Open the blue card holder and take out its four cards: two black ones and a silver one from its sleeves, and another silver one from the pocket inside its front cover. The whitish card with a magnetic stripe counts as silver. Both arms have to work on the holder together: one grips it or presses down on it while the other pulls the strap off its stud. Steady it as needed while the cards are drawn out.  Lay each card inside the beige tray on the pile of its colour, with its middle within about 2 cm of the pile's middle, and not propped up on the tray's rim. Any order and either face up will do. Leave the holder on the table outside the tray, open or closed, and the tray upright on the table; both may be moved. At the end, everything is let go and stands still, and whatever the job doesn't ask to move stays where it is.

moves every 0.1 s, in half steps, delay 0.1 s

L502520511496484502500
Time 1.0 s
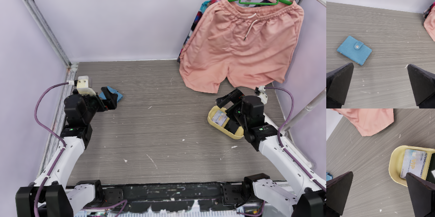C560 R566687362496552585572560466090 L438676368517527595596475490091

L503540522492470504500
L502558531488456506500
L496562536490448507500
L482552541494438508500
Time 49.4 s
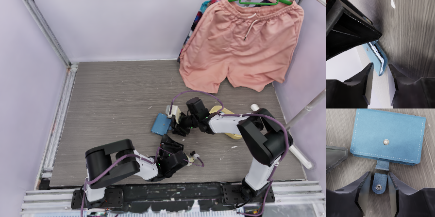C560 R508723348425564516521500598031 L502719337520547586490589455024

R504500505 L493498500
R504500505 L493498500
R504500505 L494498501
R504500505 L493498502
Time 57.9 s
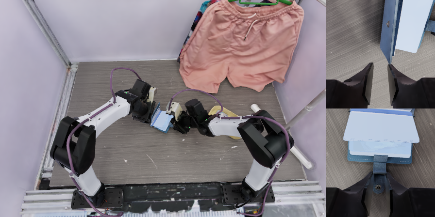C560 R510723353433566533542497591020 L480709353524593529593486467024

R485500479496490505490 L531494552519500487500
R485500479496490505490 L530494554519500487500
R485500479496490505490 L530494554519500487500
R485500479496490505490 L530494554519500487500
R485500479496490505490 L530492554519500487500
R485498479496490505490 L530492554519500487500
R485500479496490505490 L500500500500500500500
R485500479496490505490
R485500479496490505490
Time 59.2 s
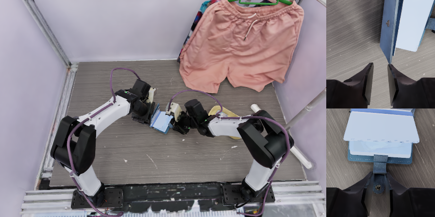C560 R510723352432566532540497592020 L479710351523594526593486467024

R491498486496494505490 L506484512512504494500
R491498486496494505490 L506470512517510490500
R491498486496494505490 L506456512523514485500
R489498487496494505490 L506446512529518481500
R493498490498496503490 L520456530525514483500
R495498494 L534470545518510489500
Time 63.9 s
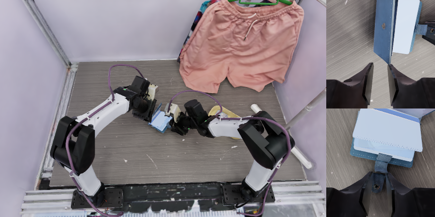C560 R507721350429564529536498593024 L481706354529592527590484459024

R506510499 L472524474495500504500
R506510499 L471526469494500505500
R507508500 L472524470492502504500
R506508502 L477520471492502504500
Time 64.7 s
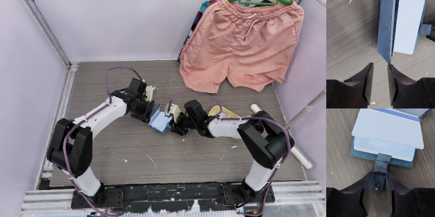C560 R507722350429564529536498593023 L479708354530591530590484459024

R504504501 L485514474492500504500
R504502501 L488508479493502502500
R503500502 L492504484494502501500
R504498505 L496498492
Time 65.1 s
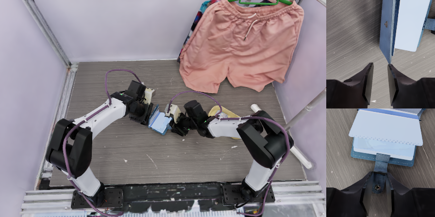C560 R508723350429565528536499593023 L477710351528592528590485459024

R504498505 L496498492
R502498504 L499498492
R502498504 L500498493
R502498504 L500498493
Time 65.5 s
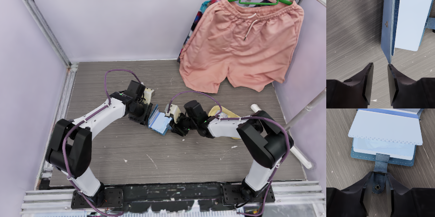C560 R508723350429565528536500593022 L476710351528592527590485459024

R502498504 L500500493
R502498504 L501500496
R501498506 L501502496
R504498505
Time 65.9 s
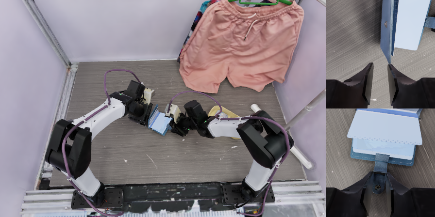C560 R508723349429565528536500593022 L476709351529592527590484459024

R502498507
R501498506
R501498506
R502498507
R504498508 L498500496
R505498511 L495498489
R506498512 L493498485
R507498515 L490498480
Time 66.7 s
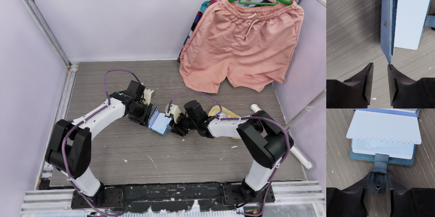C560 R508723349429565528536500593021 L476709350529592526590484459024

R507498515 L493502482
R507498515 L491504481
R507498515 L491506481
R507498515 L491506481
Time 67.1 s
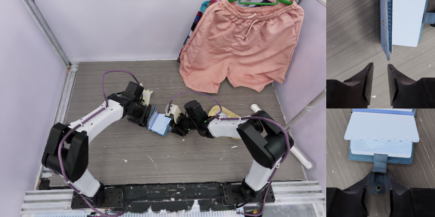C560 R508723349429565527536501593020 L475708348529592527590484459024

R507498515 L494504488
R505498516 L496504492
R506498519504504498490 L496508492
R506498519504504498490 L496508492
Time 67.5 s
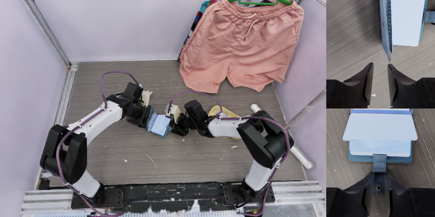C560 R508723349428565525535502594020 L475708347529592527590484459024

R506498519504504498490 L496508492
R504498518507504498490 L498506493
R504498518507504498490 L498502496
R503498517507504498490 L500500500
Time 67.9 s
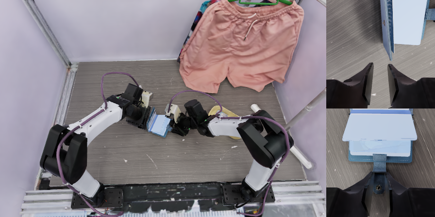C560 R508723349428565524535503594020 L475709346529592526590484459024

R503498517507504498490
R503500512506504499490
R503500512506504499490
R503500512506504499490
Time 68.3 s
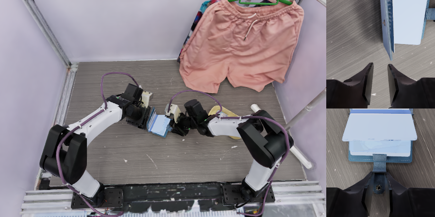C560 R508723349428565524534503594020 L474709346529592526590484459024

R503500512506504499490
R503500512506504499490
R503500512506504499490
R502500511506504499490
R502500511506504499490
R503500512506504499490
R503500512506504499490
R503500512506504499490 L503490500506496499500
R503500512506504499490 L507480498511492495500
R503500512506504499490 L508470496518488493500
R503500512506504499490 L510460500521484491500
R503500512506504499490 L520460520518486493500
R503500512506504499490 L529464538511490495500
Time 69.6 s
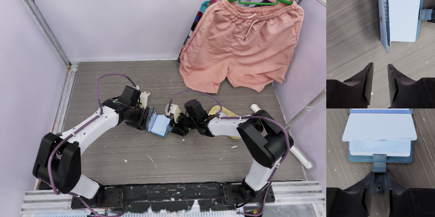C560 R508723349428565524534503594020 L475705345531589533590483461024

R503500512506504499490 L531480555506492499500
R503500512506504499490 L533488564503494500500
R502500511506504499490 L527500555
R503500512506504499490 L517504537
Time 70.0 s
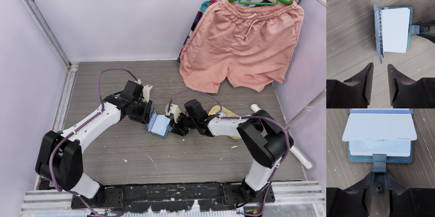C560 R508723349428565524534503594020 L479701351533587537591482462024

R503500512506504499490 L514502532
R503500512506504499490 L512498531
R503500512506504499490 L514500532
R503500512506504499490 L512502531499496504500
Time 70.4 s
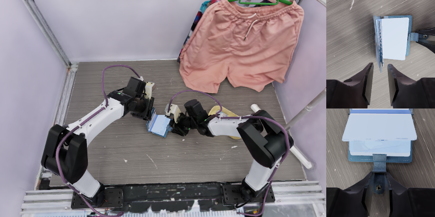C560 R508723349428565524534503594020 L481701355533587537591482462024

R503500512506504499490 L510504527499496504500
R503500512506504499490 L510502527499496504500
R503500512506504499490 L510502527
R503500512506504499490 L508502523
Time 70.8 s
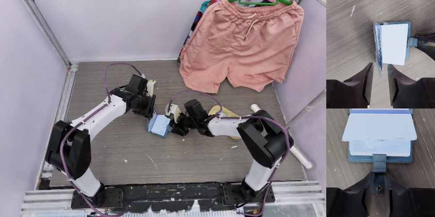C560 R508723349428565524534503594020 L482701358533587537591482462024

R503500512506504499490 L505504516
R502500511506504499490 L503504510
R503500512506504499490 L503504510
R503500512506504499490 L503504510
R503500512506504499490 L503502510
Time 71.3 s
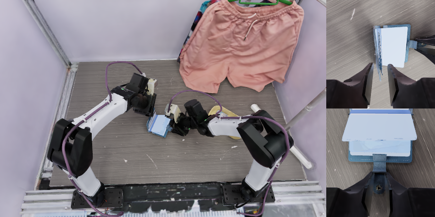C560 R508723349428565524534503594020 L483701359533587537591482462024

R503500512506504499490 L503502510
R503500512506504499490 L502502504
R503500512506504499490
R503500512506504499490
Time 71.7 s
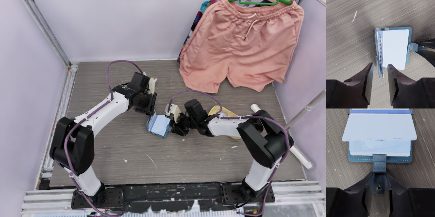C560 R508723349428565524534503594020 L483702360531588537592483464024

R503500512506504499490
R503500512506504499490
R502500511506504499490
R502500511506504499490
R503500512506504499490 L500510500500500503500
R503500512506504499490 L499520502502500504500
R503500512506504499490 L497526500504500505500
R503500512506504499490 L497530500504500505500
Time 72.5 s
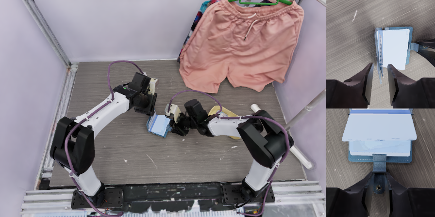C560 R508723349428565524534503594020 L483702360530588537592484464024

R503500512506504499490 L496532499
R502500511506504499490 L497534498
R502500511506504499490 L497534498
R503500512506504499490 L498536496
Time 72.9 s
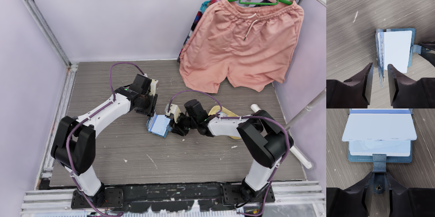C560 R508723349428565524534503594020 L483705361529588538592486464024

R503500512506504499490 L498530496
R503500512506504499490 L500524497
R503500512506504499490 L500518497
R503500512506504499490 L498516496
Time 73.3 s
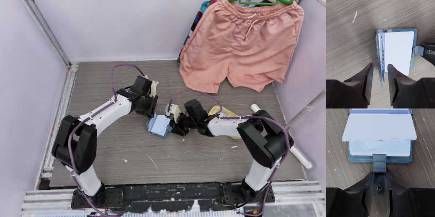C560 R508723349428565524534503594020 L484707361528588538592486464024

R502500511506504499490 L496516495
R502500511506504499490 L496516495
R503500512506504499490 L496514495
R503500512506504499490 L498508499
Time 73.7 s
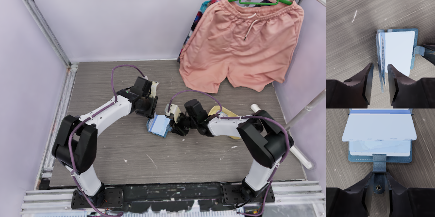C560 R508723349428565524534503594020 L483708360528588538592486464024

R503500512506504499490
R503500512506504499490
R502500511506504499490
R503500512506504499490
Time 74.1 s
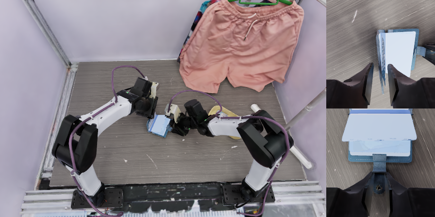C560 R508723349428565524534503594020 L483708360528588539592486464024

R503500512506504499490
R503500512506504499490 L498502499499500502475
R502500511506504499490 L498500499499500502475
R502500511506504499490 L498500499499500502485
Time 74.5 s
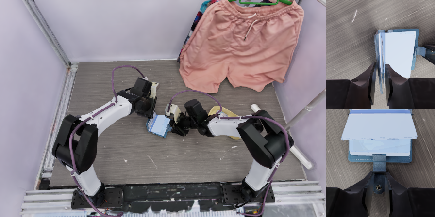C560 R508723349428565524534503594020 L483709360528588539592486464015

R503500512506504499490 L498500499499500502495
R503500512506504499490 L498500499499500502495
R503500512506504499490 L498500499499502502495
R503500512506504499490
R503500512506504499490
R503500512506504499490
R502500511506504499490
R502500511506504499490
R502500511506504499490
R503500512506504499490
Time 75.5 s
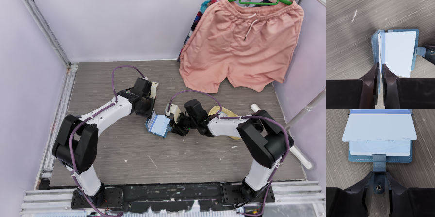C560 R508723349428565524534503594020 L483709360528588538592486464005

R503500512506504499490
R503500512506504499490
R502500511506504499490
R503500512506504499490
R503500512506504499490
R503500512506504499490
R502500511506504499490 L492502501495500486495
R502500511506504499490 L485504504490500473495
R503500512506504499490 L481506506484502461495
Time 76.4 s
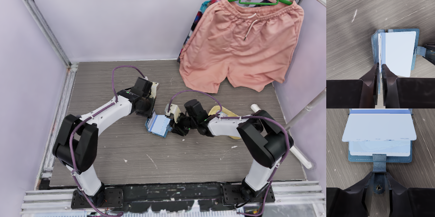C560 R508723349428565524534503594020 L483709360529588538592485464005

R503500512507504498490 L478510506483502453495
R503500510504504498490 L479512505482502450495
R504500508 L482514504482502450495
R505500506 L483514503482502450495
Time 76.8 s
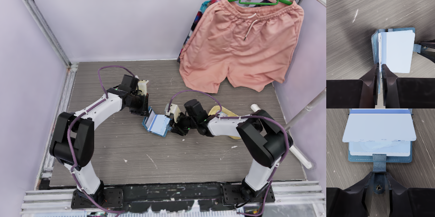C560 R507723349428565525535503594020 L479710362547583530587463467005

R505500506 L483514503483502448495
R505500506 L483516503485500449495
R505500506 L485516504485500449495
R505500506 L486518502485500449495
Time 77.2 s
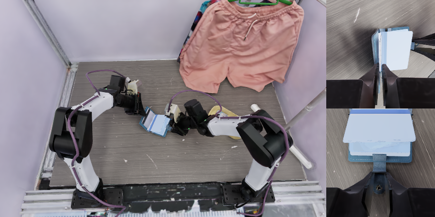C560 R507723349428565525535503594020 L476712363565573522576441472005

R505500506 L488518503483500448495
R505500506 L489518502484500451495
R504500505 L492518501488500456495
R504500505 L494514501490500463495
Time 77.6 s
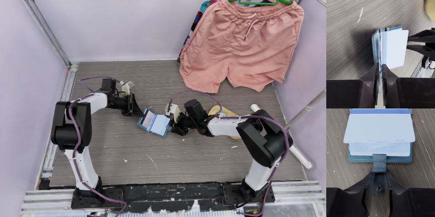C560 R507723349428565525534502594020 L473715364580557517560423479005

R504500505 L497514500490500466495
R504500505 L499514502489500467495
R505500504 L499514502489500467495
R505500504 L500510500491498476495
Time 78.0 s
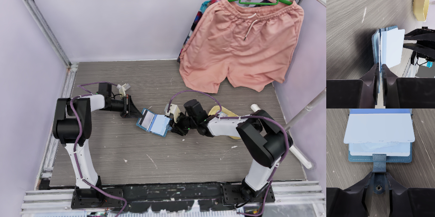C560 R507723349428565525534502594020 L472717364589544515546413483005

R505500504 L502504501495498484495
R505500504 L502500501496498492495
R505500504 L502500501496498495495
R505500504
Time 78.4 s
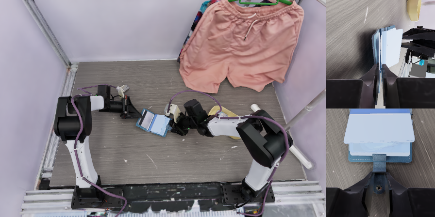C560 R507723349428565525534501594020 L472718365591538514540410485005

R505500504
R505500504
R505500504
R505500504
R505500504
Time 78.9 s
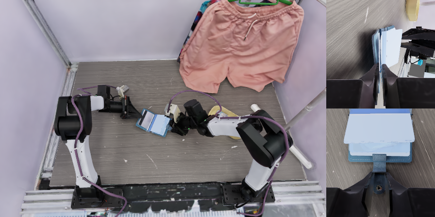C560 R507723349428565525535501594020 L472719365592537514539409486005

R505500504
R503500502
R503500502
R503500502
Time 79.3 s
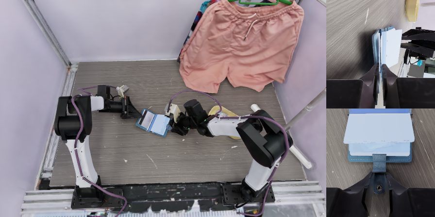C560 R507723350429565526535501594019 L472719365592537514538409487005

R498484503495500486509
R492470501490500473500
R486456505488500462500
R482444507487500461500 L498498496
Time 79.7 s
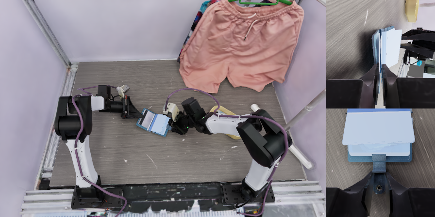C560 R508723350435572524536502593020 L472719365592537514538409487005

R477436508487498461500 L498498496
R470432510487498463500 L498498496
R463432513488498466500 L499498494
R458432516489496467500 L499498494
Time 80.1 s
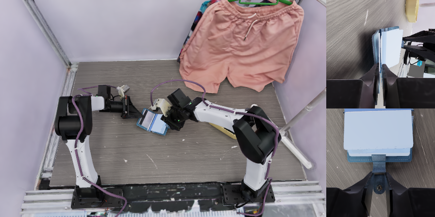C560 R507718350457589516537501593020 L472719365592537514538409487005

R450432518490498473500 L499498494
R445432521492498477500 L499498494
R438436524499498492500 L499498494
R432438525 L501498496
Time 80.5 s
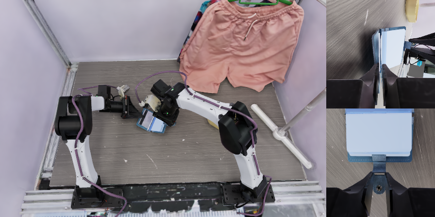C560 R504712352479598506536501593020 L472719365592537514538409487005

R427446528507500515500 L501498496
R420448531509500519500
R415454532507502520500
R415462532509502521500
